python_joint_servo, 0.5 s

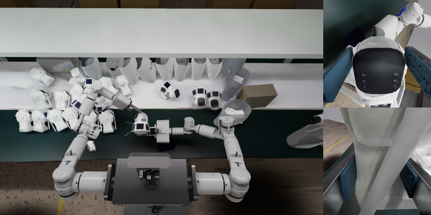R joints -29 83 -10 -61 13 -34 36, 377 83 169, 0 100 -7, 97 1 23, 40. L joints -148 -88 118 -54 -86 97 -14, 480 122 269, -30 -81 -51, -18 -48 86, 60. Camera -108 -45 1406, 48 0 -88, 1 -100 0
right.servo_j([-0.514, 1.449, -0.183, -1.070, 0.218, -0.596, 0.627])
right.gripper.move(0.040)
left.servo_j([-2.576, -1.528, 2.060, -0.947, -1.493, 1.694, -0.253])
left.gripper.move(0.060)

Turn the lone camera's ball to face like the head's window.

right.servo_j([-0.483, 1.486, -0.218, -1.032, 0.209, -0.582, 0.684])
right.gripper.move(0.008)
left.servo_j([-2.531, -1.456, 2.180, -1.322, -1.352, 1.635, -0.648])
left.gripper.move(0.048)
